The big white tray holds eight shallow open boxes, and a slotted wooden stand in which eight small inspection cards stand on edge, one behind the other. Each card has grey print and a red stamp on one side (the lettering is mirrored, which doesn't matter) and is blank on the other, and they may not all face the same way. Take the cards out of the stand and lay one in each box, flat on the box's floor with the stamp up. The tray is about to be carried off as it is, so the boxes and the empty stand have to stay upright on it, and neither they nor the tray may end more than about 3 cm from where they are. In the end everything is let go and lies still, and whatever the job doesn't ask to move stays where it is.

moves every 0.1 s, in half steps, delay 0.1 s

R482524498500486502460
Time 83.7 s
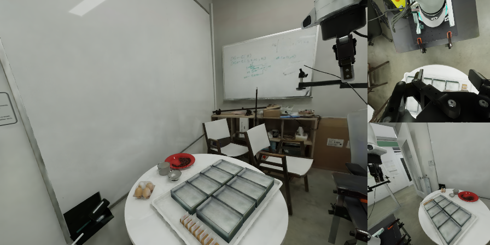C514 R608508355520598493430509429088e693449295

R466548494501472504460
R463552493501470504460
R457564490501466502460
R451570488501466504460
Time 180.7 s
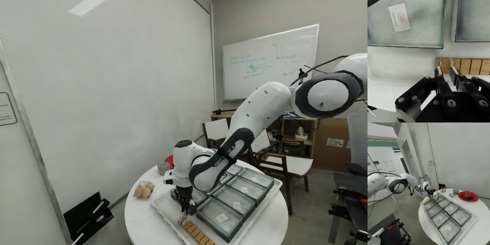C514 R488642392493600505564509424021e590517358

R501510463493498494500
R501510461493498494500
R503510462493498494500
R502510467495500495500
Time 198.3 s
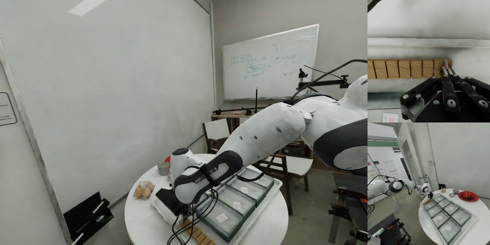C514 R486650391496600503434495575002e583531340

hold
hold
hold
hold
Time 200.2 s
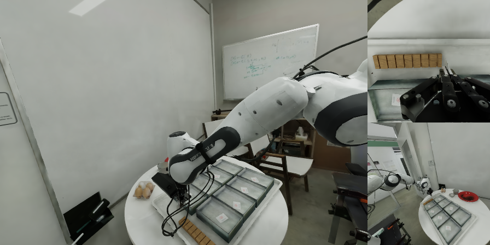C514 R484632392495600502436495576002e582516338

R519492488
R524500493
R527512500
R524520504
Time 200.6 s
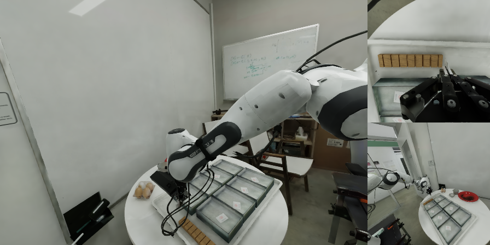C514 R484628390495600502433495574002e582513337

R515520506
R503514503
R496506501
R490502498
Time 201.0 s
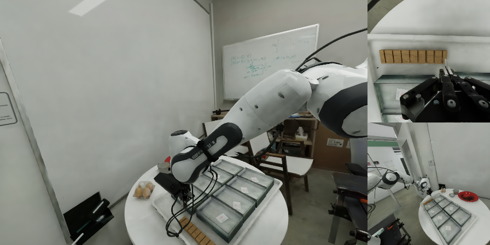C514 R488631391497600502434496575002e582511336

R490502498
R490502498
R492502498
R492502500
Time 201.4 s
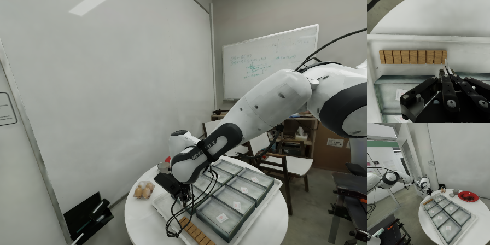C514 R488631390497600503434496575002e582511336

R494502501
R494502501
R496504501
R498504501
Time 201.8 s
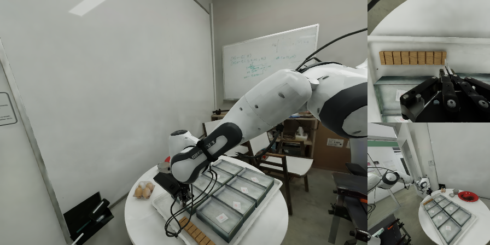C514 R487630390496600502434496575002e582511336

R500504502
R500504502
R500502502
hold
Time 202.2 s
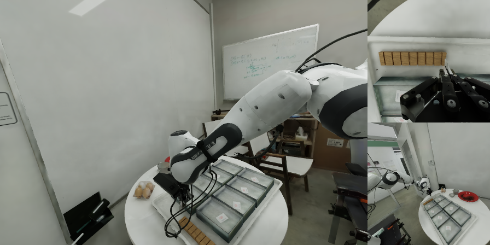C514 R487631390496600502434496575002e582512336

hold
hold
hold
hold
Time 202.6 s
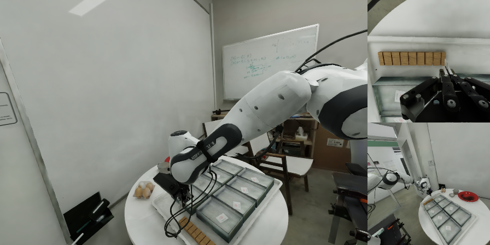C514 R487631390496600502434495575002e582512336

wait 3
R519500517499486494498
R535500535501470486498
R554498558500462482498
R564496575503460478498
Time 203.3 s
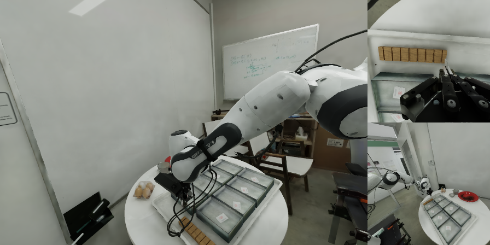C514 R489631392498600502429498570002e582512338

R563494574503462480498
R563494572503462480498
R565496571503460480498
R561496564505462481498
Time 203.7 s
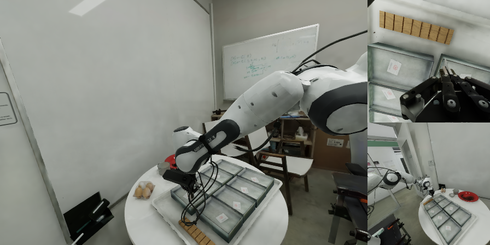C514 R498631403506600502417504556002e584512343

R562496566505462481498
R566496569505462479498
R562494566505464479498
R565494571505462479498
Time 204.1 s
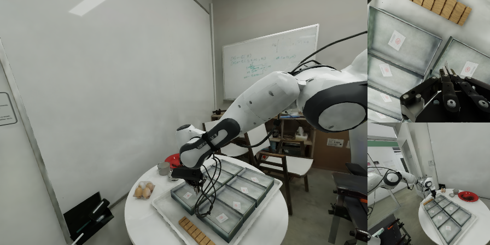C514 R506631413513599504409510541002e585512347

R566494575505460479498
R563494571505462479498
R565494573503462478498
R567494573503460478498
